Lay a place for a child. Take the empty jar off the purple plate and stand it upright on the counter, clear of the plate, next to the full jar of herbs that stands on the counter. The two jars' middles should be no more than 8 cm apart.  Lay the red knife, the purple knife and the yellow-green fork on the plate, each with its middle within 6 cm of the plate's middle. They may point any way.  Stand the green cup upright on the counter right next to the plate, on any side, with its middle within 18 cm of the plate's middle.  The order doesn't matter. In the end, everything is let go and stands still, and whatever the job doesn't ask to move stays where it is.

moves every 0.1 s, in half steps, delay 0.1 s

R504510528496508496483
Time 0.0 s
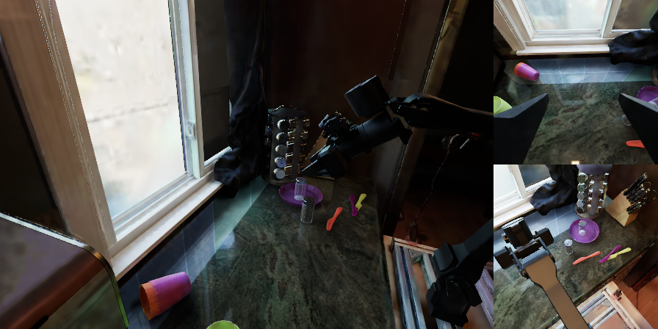C524 R536562386430563533544501590086

R506518559494516494484
R510530593493524489500
R511538611491528489500
R516546623489530487500
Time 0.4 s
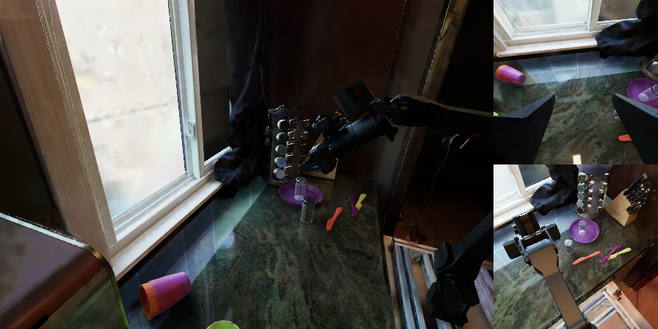C524 R539568403440569540558503582070

R518550621487528487500
R524552620489528487500
R528556620489528489500
R530562616489526489500
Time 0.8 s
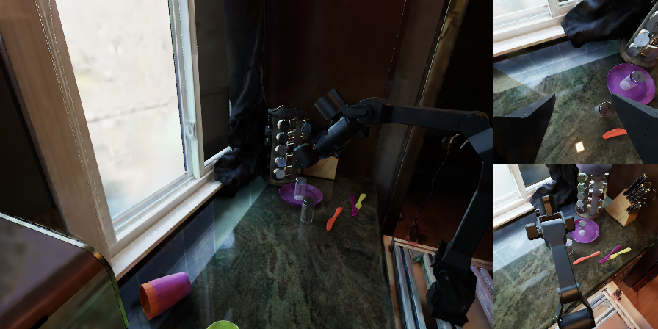C524 R543580427455578544573504568070

R537564615489524489500
R539568609489522489500
R541568607489522489500
R544572599489520489500
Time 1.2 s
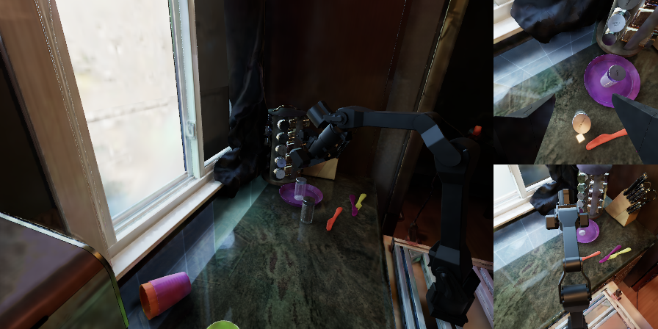C524 R551594450468585543584503555070

R542570593491520491500
R531558572492514493500
R524548556494510494500
R512524527498504496500
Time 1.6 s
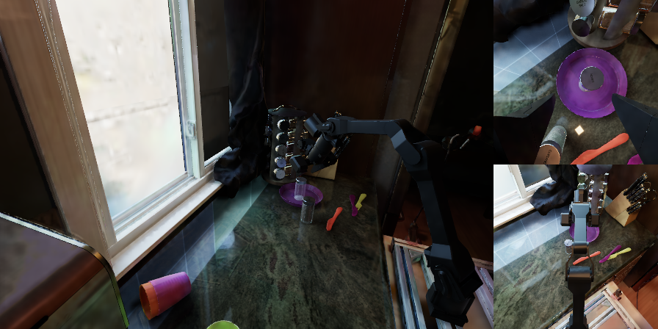C524 R558607465478589541589501545070

R505508510
hold
hold
hold
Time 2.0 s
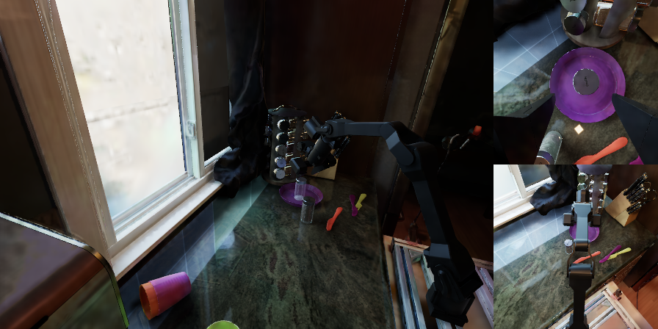C524 R559608466479589541589501545070

hold
R499526508
R503556516500502500500
R498578530
R492586536
R492568530
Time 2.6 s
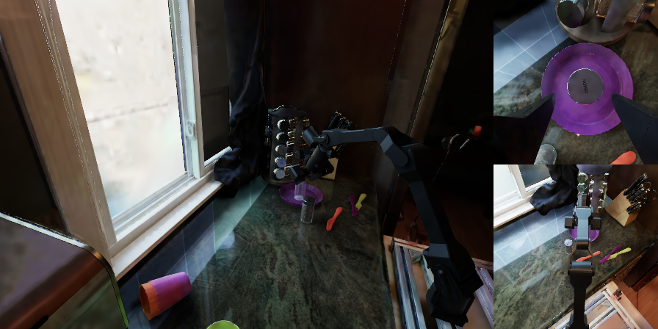C524 R558622471479589541590501544070

R491548519
R495520512500502500460
R500506504500502500460
R498498500500500500473
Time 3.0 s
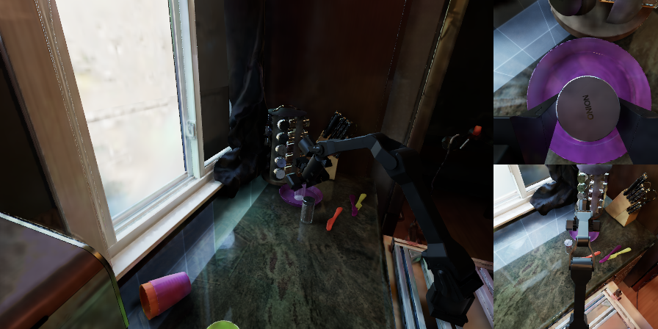C524 R558628473480589541590501544039

R500502500500500500490
R500500502500500500490
R500500500500500500490
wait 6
R500480500
R500462500
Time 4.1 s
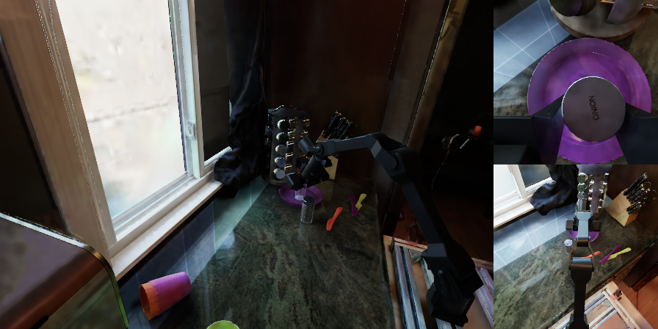C524 R557627473480589541590501544038

R500444502
R500440502
R500464500
R498488500
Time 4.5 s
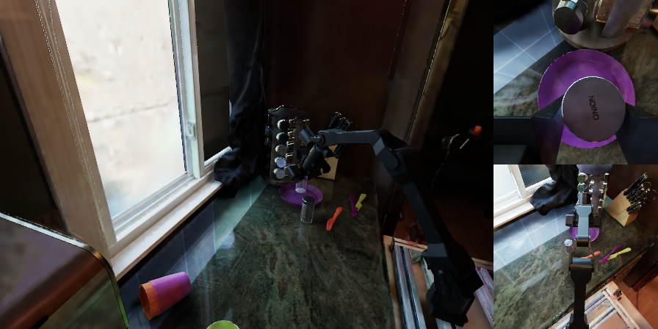C524 R557617473479589541590501544038

hold
hold
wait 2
R523494479498504504490
R547488459498510506490
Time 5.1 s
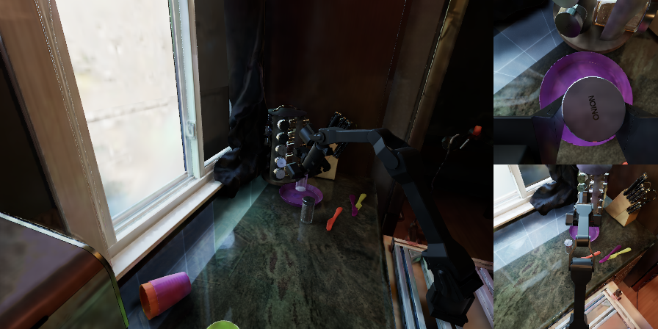C524 R559617472480589541590501543038

R559486424495512508490
R557484398495512508490
R544490377495510508490
R533500368495508508490
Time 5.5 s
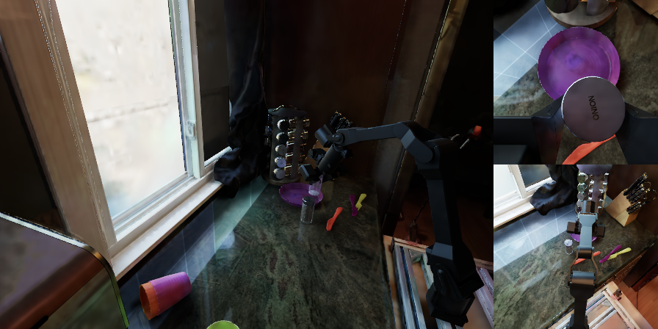C524 R570613454479589540594507535038

R515516367498502504490
R503526370500496500490
R469532386502486496490
R446536404505482492490
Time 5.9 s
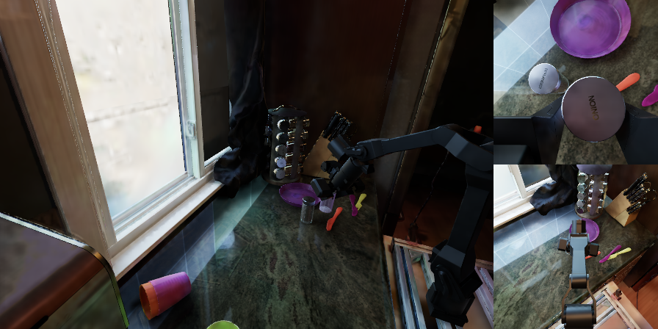C524 R570617428477589539592508537038

R434536438507480492490
R438536466507480492490
R456532493504486494490
R474532502502492496490
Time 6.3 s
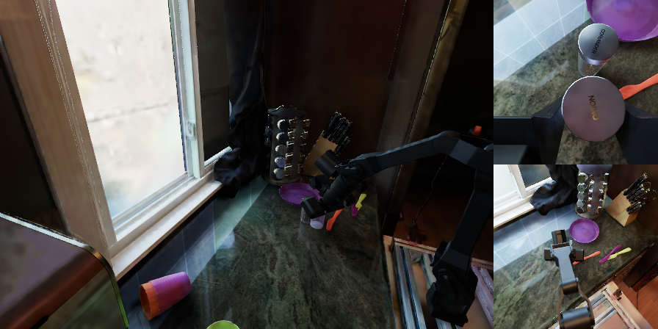C524 R558624419476589539587501550038

R489524509
R495518510
R500510504500500498520
R500504500500500500520
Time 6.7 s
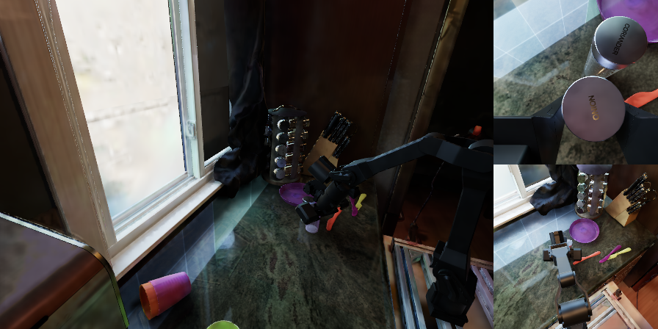C524 R557628421476589540587500550043

R500502498500500500514
hold
hold
hold
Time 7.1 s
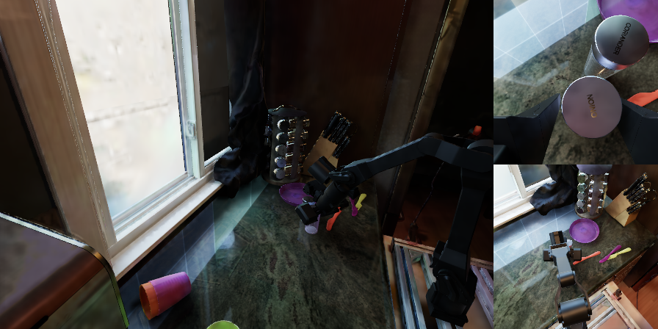C524 R557628420477589540586500550058

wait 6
R507468488
R514438477
R532424474498506500500
R550428475496512500500
R585450488494530500495
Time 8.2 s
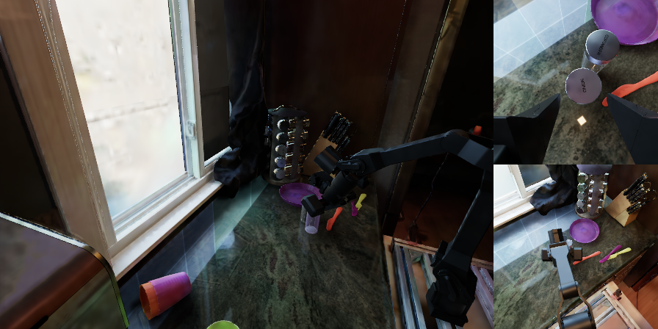C524 R563615416478589540588501547058

R610470501490546499495
R624502532488564499500
R625524552486572501500
R615538578488574501500
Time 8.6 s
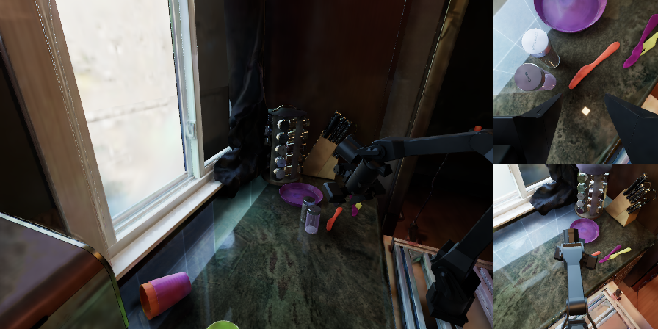C524 R586613421494592539600503508052

R604542591488572501500
R585546602490562499500
R569544607490554497500
R545550581492536497500
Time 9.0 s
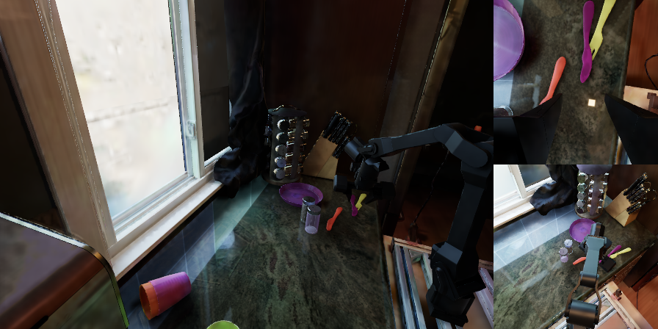C524 R604622441511595530594501465052

R526554556496522498500
R511536523498508500500
R503510508
hold
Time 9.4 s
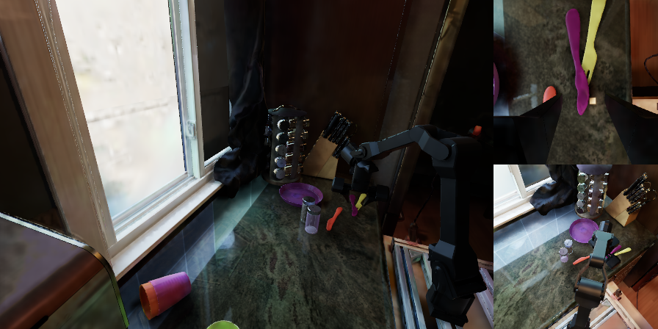C524 R607629447514595527590499456052

hold
hold
R500526496500504498487
R499550492500508500487
R499550492
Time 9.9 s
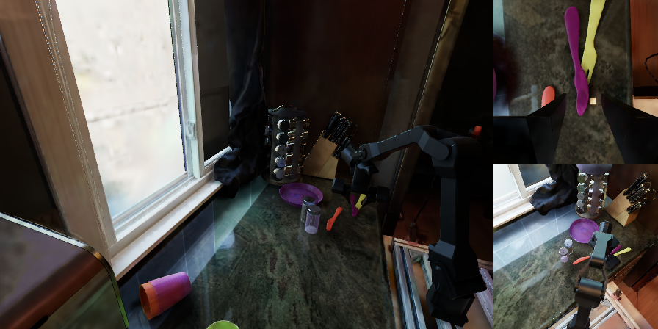C524 R607634446515595527589499454037

R500536496
R502520500
R500514500
R498504500500500500460
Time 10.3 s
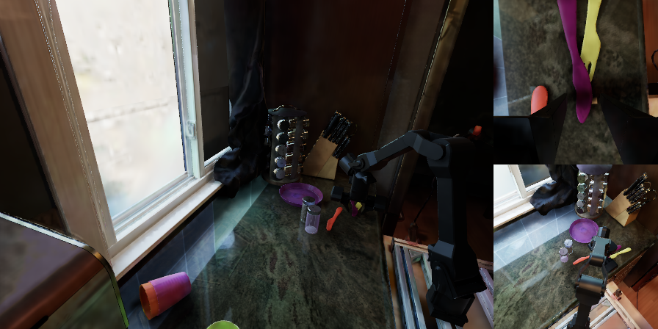C524 R607639446515595527588499452040

R498502500500500500460
R502502500498500498476
R502502498498500498485
R502502500500500500485
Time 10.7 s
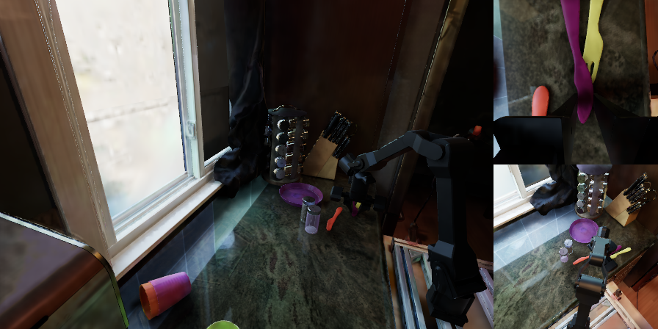C524 R607639446516595527588499453015

R502502498500500500485
R500486498
R500468498
R500454502
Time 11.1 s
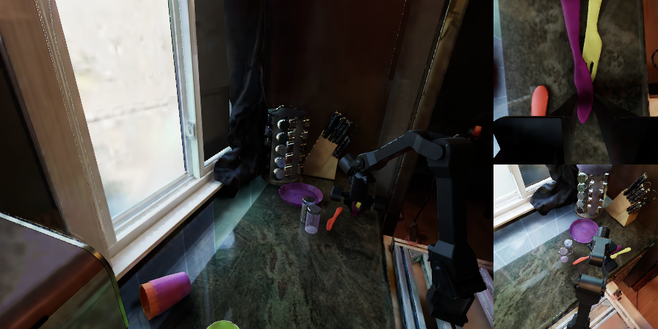C524 R607636445516595526588498453015

R500450502
R500470502
R500488502
hold
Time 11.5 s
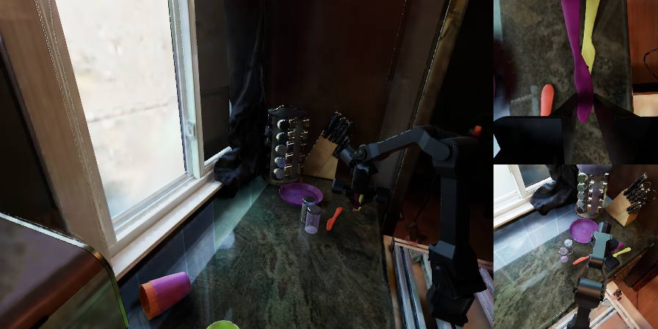C524 R607630446516595526588499453015

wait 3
R471484514500492500490
R444470524500484500490
R403466538500472500490
R379472544500466500490
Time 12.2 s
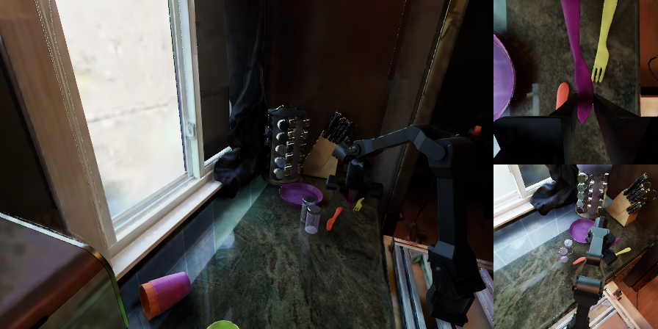C524 R597626451513595528592499461015

R365490545498464500490
R363506545500466500490
R381516536500472500490
R400518527500478500490
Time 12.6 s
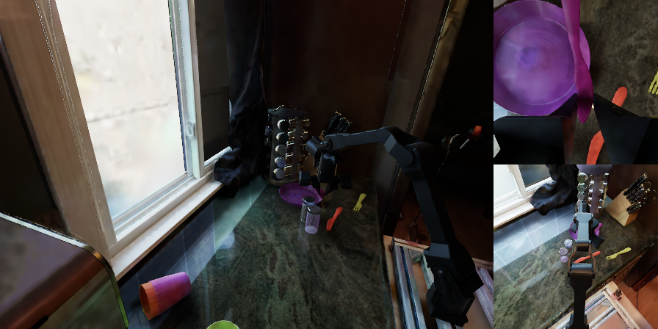C524 R570626459506595530599499485015

R437526516500486500490
R463530510500492500490
R486528503
R494524500
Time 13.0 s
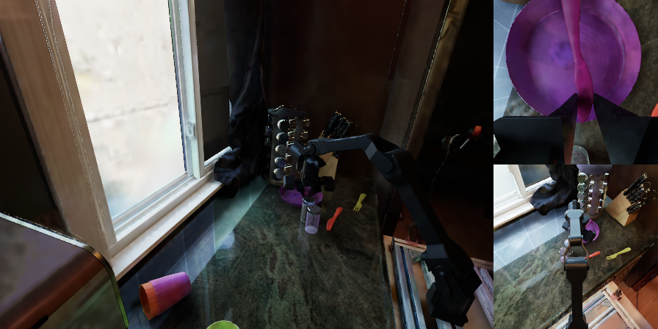C524 R561632461504595530600498491015

R498512500500498500516
R500504500500498500516
R500500500500500502515
hold
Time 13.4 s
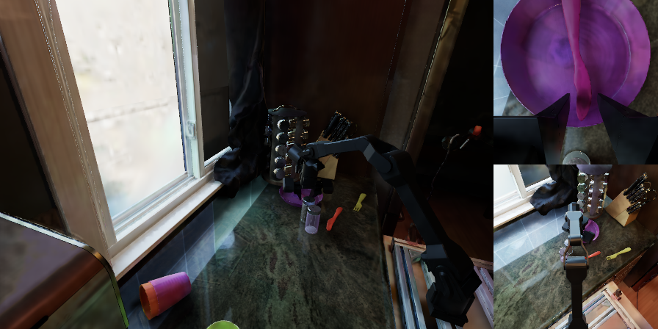C524 R561633461504595530600498492031

hold
hold
hold
R502472500
R502446498500502500500
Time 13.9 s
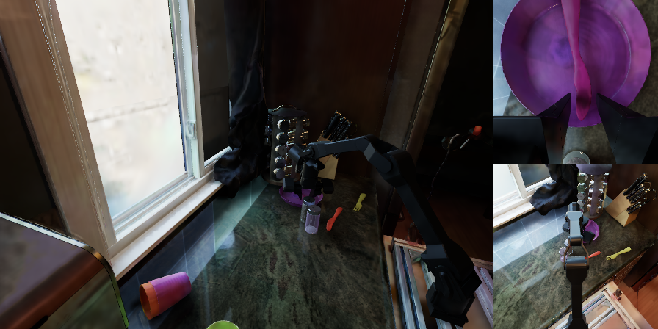C524 R561632461504595530600499492031

R525434488502516498517
R548438475504530498517
R581462457504546496507
R602480445506558496500
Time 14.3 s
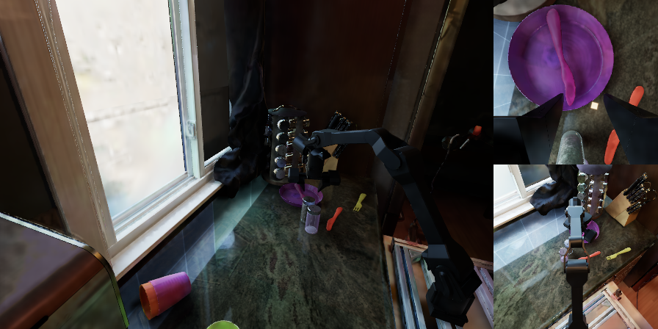C524 R570620456511595531597497474048

R602514443508560497500
R592538446510554497500
R561556464508536499500
R533556480506520498500
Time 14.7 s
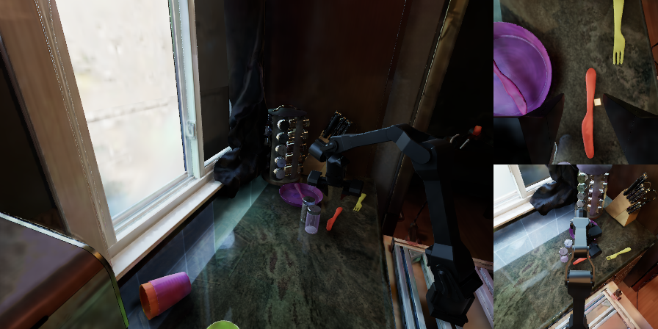C524 R588625446525592530580497441048

R513536493502508500500
R504510498
hold
hold
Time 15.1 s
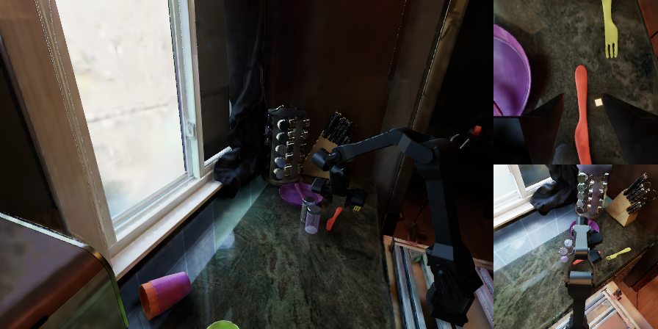C524 R590629445526592530579498438048

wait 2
R500524500500498500486
R502546502500496500486
R502546500
R502534498
R500520498
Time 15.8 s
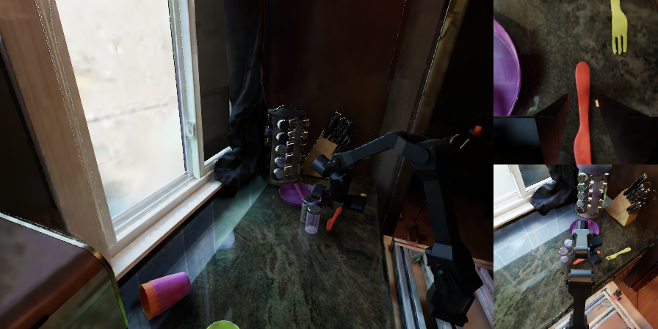C524 R590637446525592531580498440034

R500514500
R500508500500500500465
R500502500500500500465
R500502498500500500481
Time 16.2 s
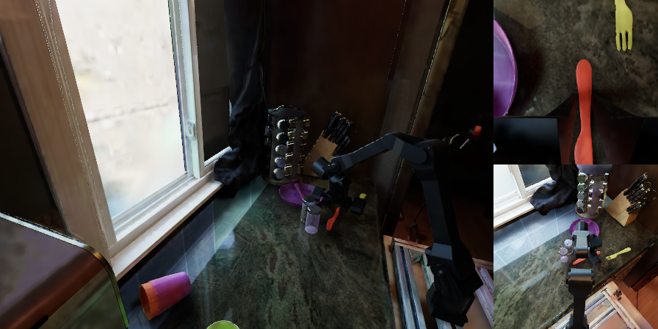C524 R590638446525592531580499440011

R500502498500500500489
R500502498500500500489
R500500500500500500489
R500484498
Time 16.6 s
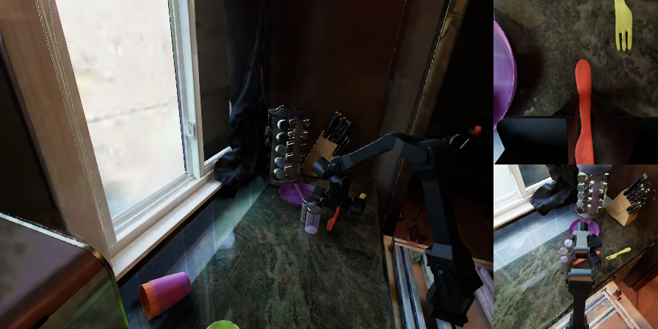C524 R590638446525592531580499440011

R500470498
R498456502
R500452504
R500468502
